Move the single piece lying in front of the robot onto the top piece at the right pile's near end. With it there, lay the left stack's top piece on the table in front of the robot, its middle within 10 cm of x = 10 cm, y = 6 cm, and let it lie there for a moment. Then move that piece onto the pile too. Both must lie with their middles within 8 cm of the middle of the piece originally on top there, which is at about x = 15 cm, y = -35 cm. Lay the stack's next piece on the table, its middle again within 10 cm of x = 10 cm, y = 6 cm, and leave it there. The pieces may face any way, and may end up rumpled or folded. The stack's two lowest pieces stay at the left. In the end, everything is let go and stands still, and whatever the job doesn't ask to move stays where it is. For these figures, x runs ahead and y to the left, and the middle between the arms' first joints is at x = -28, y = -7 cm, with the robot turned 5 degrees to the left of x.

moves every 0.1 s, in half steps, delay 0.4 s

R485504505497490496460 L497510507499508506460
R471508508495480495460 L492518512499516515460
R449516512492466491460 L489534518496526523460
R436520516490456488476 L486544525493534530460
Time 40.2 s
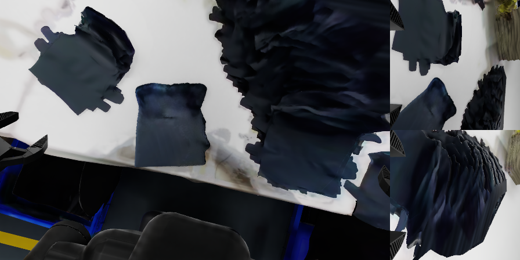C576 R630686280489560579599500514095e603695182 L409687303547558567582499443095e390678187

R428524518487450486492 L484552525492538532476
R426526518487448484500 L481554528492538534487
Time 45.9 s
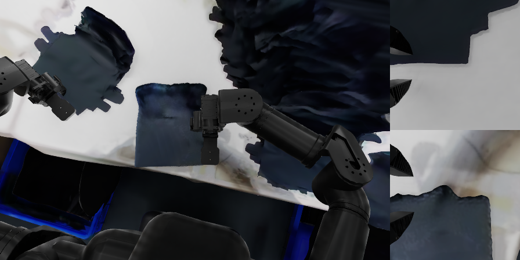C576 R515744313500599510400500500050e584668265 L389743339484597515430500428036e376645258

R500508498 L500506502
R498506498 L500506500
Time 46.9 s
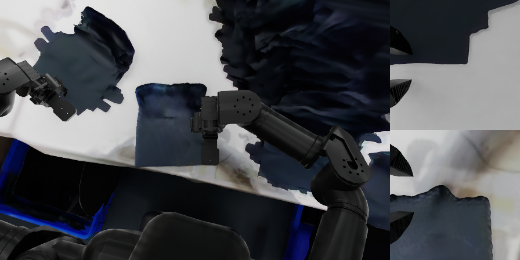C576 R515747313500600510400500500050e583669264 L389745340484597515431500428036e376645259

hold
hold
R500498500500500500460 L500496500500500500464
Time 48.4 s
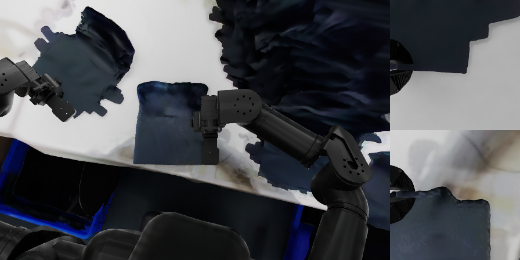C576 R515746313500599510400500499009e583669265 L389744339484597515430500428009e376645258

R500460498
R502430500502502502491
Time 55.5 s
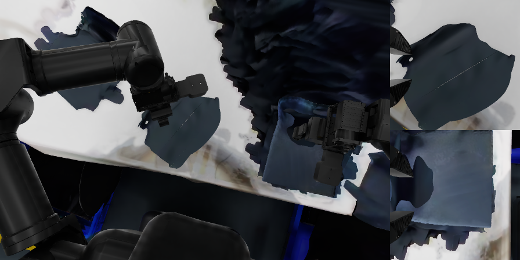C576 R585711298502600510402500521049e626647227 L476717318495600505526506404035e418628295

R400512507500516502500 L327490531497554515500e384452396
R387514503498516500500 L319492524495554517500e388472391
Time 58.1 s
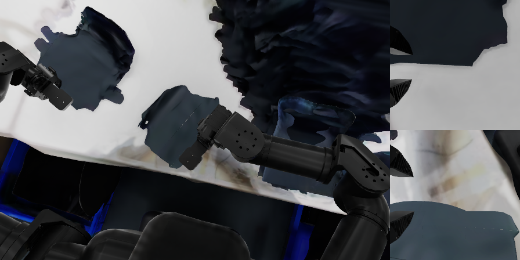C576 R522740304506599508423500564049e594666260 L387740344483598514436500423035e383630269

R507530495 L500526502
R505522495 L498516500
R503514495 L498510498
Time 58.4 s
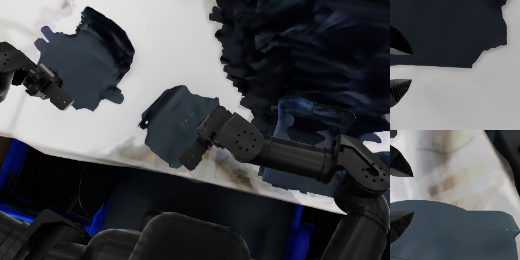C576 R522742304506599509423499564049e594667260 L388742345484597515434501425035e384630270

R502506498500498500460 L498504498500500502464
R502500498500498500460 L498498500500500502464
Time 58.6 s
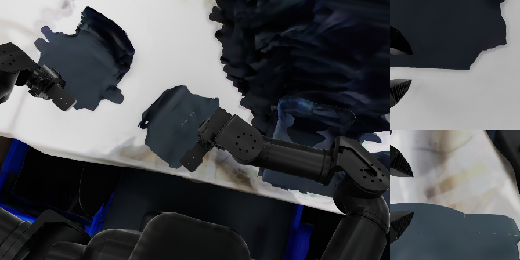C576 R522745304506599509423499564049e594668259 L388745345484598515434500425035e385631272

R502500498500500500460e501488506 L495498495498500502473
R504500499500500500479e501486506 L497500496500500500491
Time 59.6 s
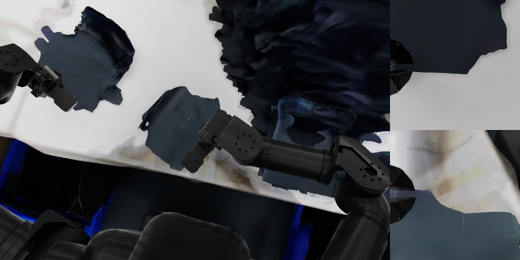C576 R523746303506599508422499563009e594666260 L388745346483597515434500425009e385631272

R503452504
R502412510
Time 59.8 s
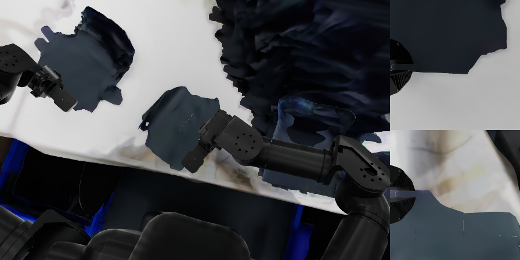C576 R523746303506599508422499563009e594666260 L388745345483597515434500425009e385631272

R502386512
R517372513
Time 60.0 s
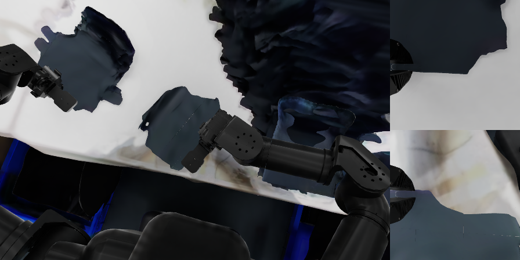C576 R523745303506600507423500563009e595665260 L388745345483597515434500425009e385631272

R534372508502498500492
R567392499e557424469
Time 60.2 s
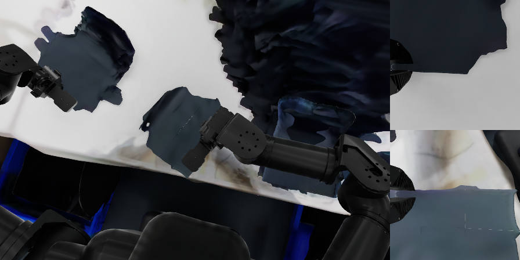C576 R523737303506600507422501563009e596662260 L388745345483597515434500425009e385631272

R590410493504498501492e573428447
R615444484 L506476501
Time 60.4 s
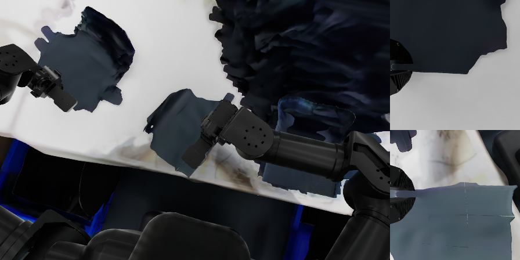C576 R525724304506600507422501563009e598657260 L388745345483597515434500425009e385631272

R620468477502498500492 L511454504
R625484472 L525418514502496498492
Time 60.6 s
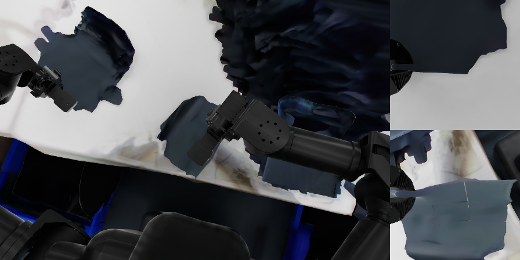C576 R531713304506600507422500562009e604650257 L388745345483597515434500425009e385631272

R625488474502498500491 L533392514501490496492
R627500474 L549380513505476493491
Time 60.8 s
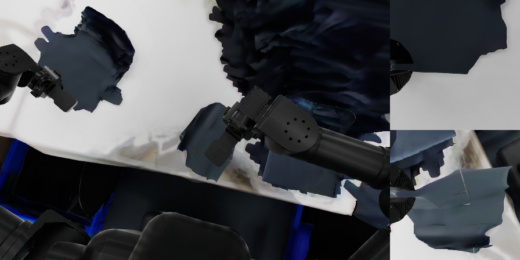C576 R543706302506600508421500562009e612645250 L388744345482597514434499425009e385630271

R628508476500498500491 L558380507506464491491
R626524476 L584400492504462489491
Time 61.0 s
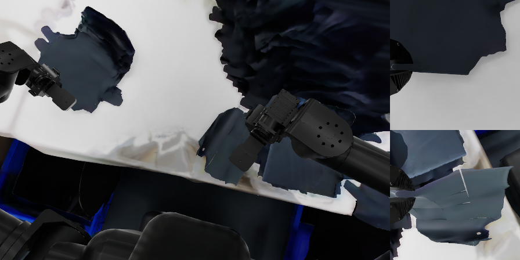C576 R556705299506600508421500561009e620643239 L389737345482598513435498424009e384628269

R624538476 L601414485504462489491
R617558474 L614444470502462489491e507484507
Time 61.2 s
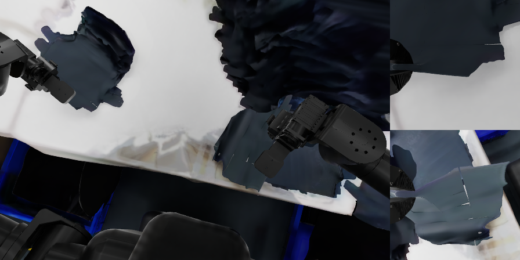C576 R569705296506599508420500560009e625642229 L393725345482598512443500418009e382626266

R614568476498500498491 L619464463502462489491e518484521
R607580476 L625490452500464490491
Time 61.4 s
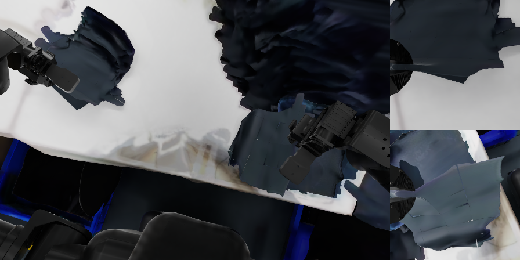C576 R582706294506599509419499559009e628642220 L400715344484598510457502410009e381623263

R604586478 L623496452502464491491
R587576477 L621502449500464492491
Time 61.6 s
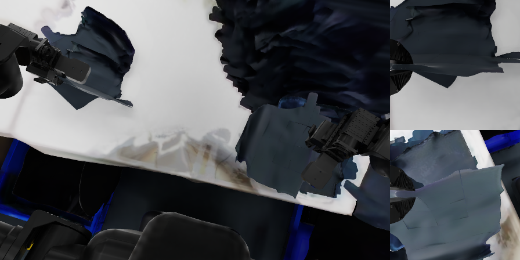C576 R594712292506599509419499559009e630642213 L411708342486599509472505404009e382621264

R574562480 L621502451500464492491
R551544488 L623502452500464492491
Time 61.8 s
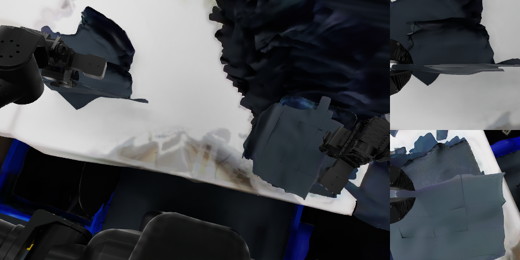C576 R605719290506599509418500558009e630643210 L424707337490599507487506401009e385620267

R535532489 L626500454500464492491
R515518495500500500540 L628504453500462490491
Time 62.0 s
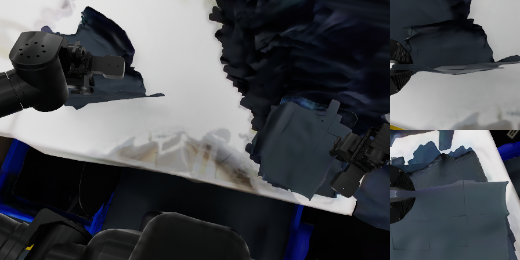C576 R615727288506599509419500558009e630644208 L435708331492599506503506400009e390619273

R504510497500500500540 L639504447500456488491e588468546
R500504498498500500534 L655512438499448486491e595444537
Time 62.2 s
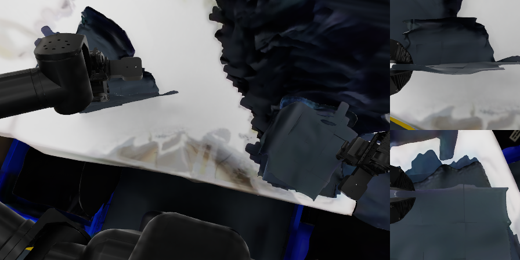C576 R621732287506599508419500559009e630644208 L447708326493600506518507402009e396621280

R500500498498500500516 L667518438502436487491e600440532
R498476498500498500505 L663534445504428491491e600456532
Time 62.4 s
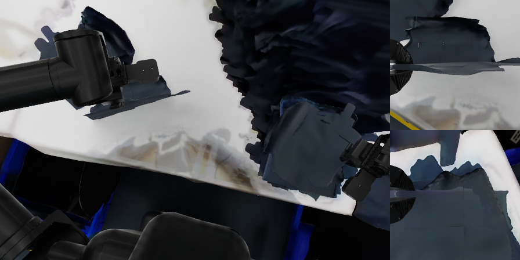C576 R623734286506599509419500559015e630645208 L455709323495600506527507404009e401623285

R498452500 L649552449503424495491e596480533
R501416506 L624574456502430498491e584512535
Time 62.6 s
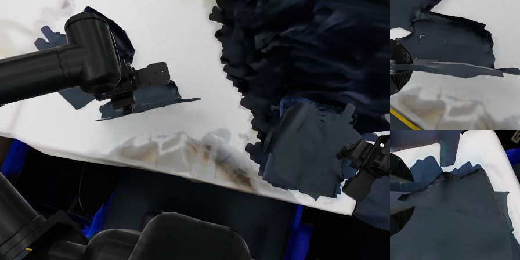C576 R623734286506599508419500559044e630645208 L466711317500600504534504406009e407621288

R501394504 L596588457497450496491
R501396508 L585590455497478496491
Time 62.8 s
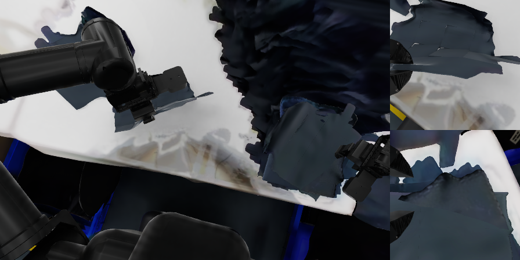C576 R622733285506600507419501558049e630644208 L481713312505600504549501413009e414618291

R501410506e501496496 L586588459
R501436504e500502498 L577574465
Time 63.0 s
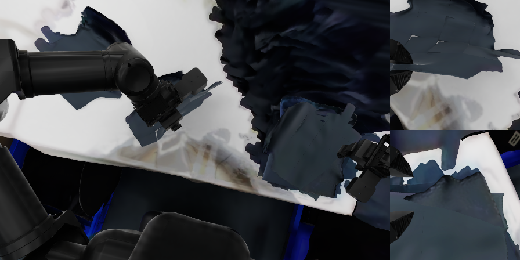C576 R622725285506600507419501558049e631643206 L495720309505600508571502430009e422618294

R500460502 L564560474
R500484500 L546542483
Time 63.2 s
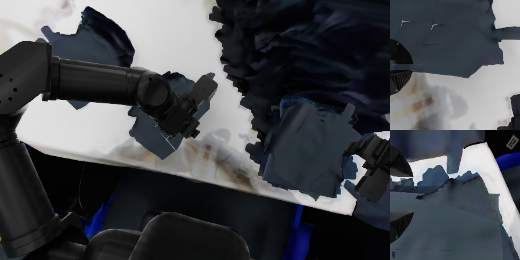C576 R622714285506600507419501558049e631641205 L504729305506600508578500437009e430623297

R502496502 L532528488
L519516494500500500527e509534502
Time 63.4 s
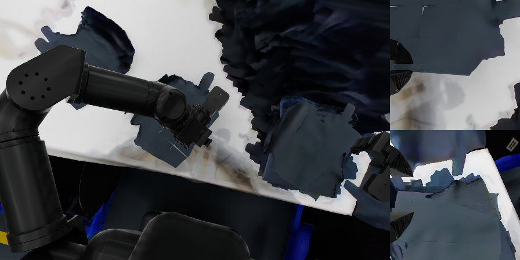C576 R623706286506599508419500558049e631641205 L512737301506600507577500437009e438629299

L511508496500500500527e496530503
L507500497498500498523
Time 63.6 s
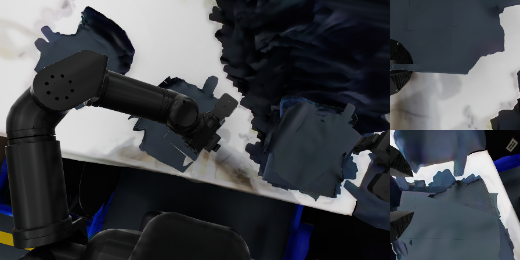C576 R622704286506599508419500558049e631641205 L516742300506600507577500437009e443632300

L506494499498500498510
L502470502
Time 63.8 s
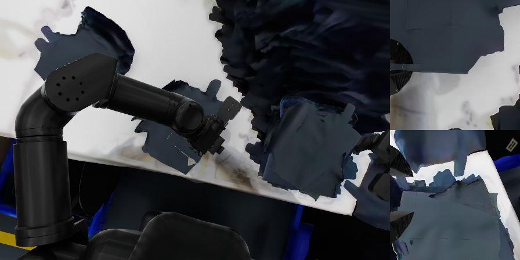C576 R623704286506599508419500558049e631641205 L518744299505600508577501436012e445635300

L500448502
L491414508e462466495
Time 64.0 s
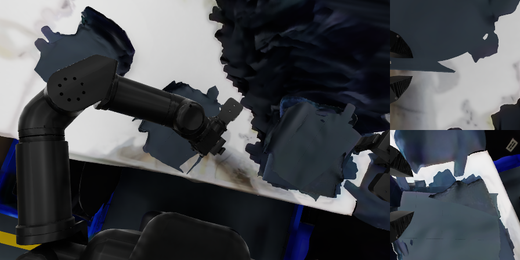C576 R623704286506599508419500558049e631641205 L518744299505600507577500436033e445637301

L481392508e449456491
L459388512
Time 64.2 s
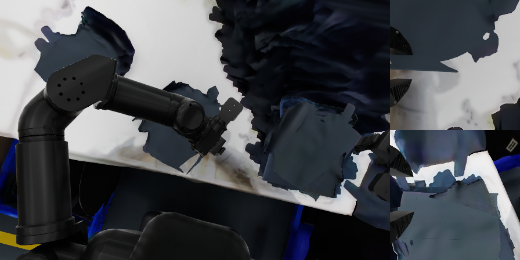C576 R623704286506599508419500558049e631641205 L518743298505600506577499437035e444636300

L438394514
L414414518
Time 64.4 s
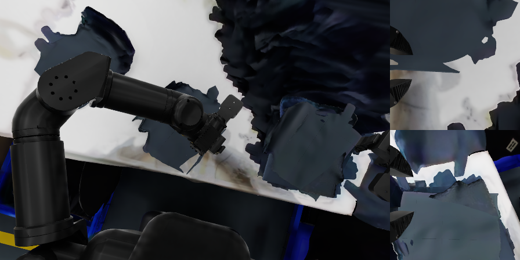C576 R623704286506599508419500558049e631641205 L516735299505600506577500437035e440632300

L402428519
L407450516
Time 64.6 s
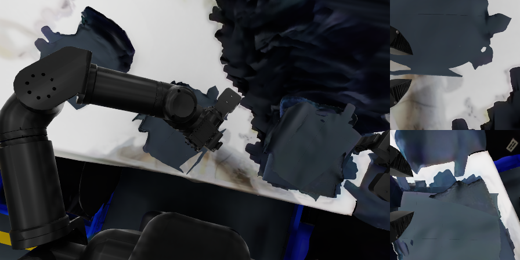C576 R623704286506599508419500558049e631641205 L512724300505600505577499437035e433627298

L423464515
L445478510
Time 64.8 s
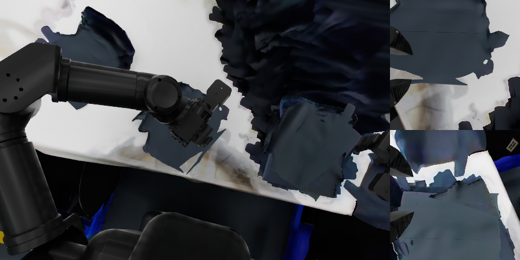C576 R623704286506599508419500558049e631641205 L503715301506600506577499436035e423623295

L463484509
L484492503
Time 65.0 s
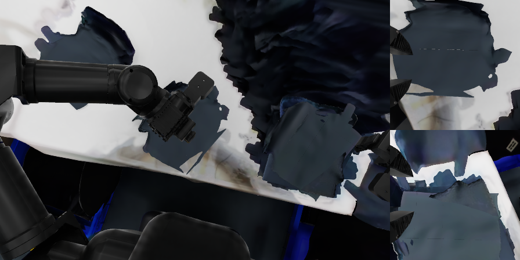C576 R623704286506599508419500558049e631641205 L492709303506600506577499437035e414621291

L497496505
L502498502
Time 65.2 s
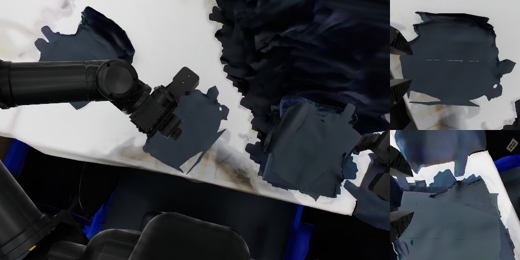C576 R623704286506599508419500558049e631641205 L486707304506600506578499437035e408620288

L502498502
L502496502
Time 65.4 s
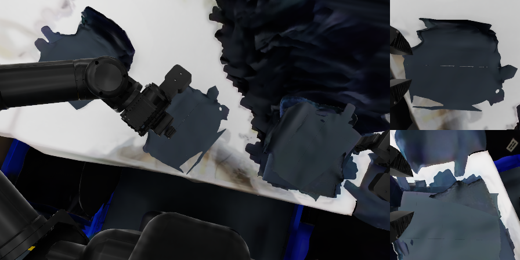C576 R623704286506599508419500558049e631641205 L484707304506600506578499437035e406620287

L502496502
hold
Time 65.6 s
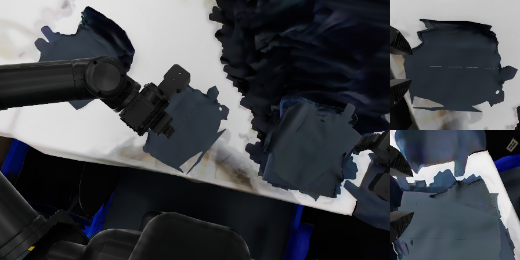C576 R623704286506599508419500558049e631641205 L484707304506600506577499437035e406620287

hold
hold
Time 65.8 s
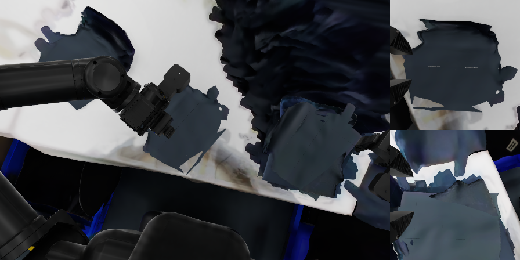C576 R623704286506599508419500558049e631641205 L484707304506600506577499437035e406620287

hold
hold
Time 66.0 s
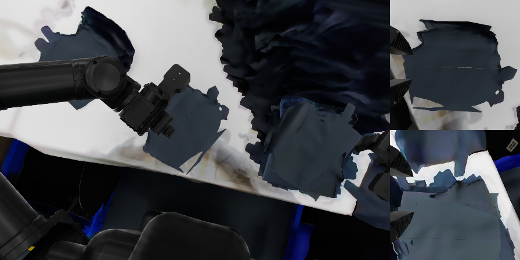C576 R623704286506599508419500558049e631641205 L484706304506600506577499437035e406620287

hold
hold
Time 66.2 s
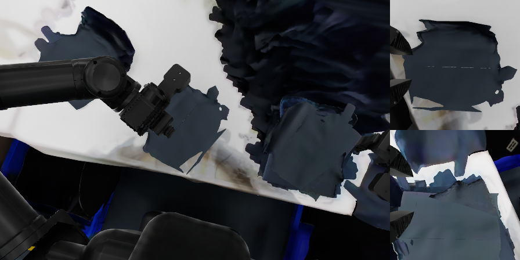C576 R623704286506599508419500558049e631641205 L484706304506600506577499437035e406620287

hold
hold
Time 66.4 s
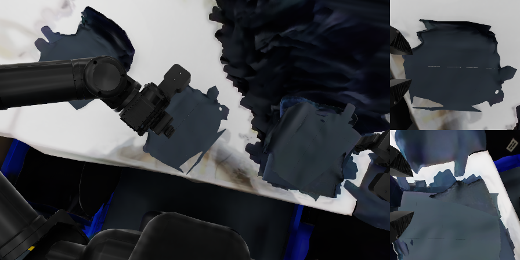C576 R623704286506599508419500558049e631641205 L484706304506600506577499437035e406620287

hold
hold
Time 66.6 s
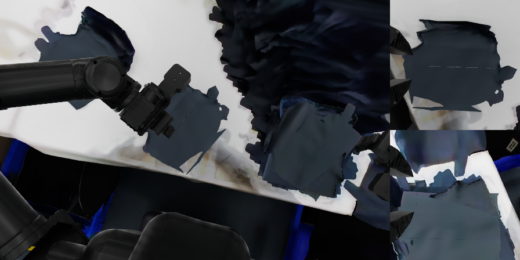C576 R623704286506599508419500558049e631641205 L484706304506600506577499437035e406620287

done
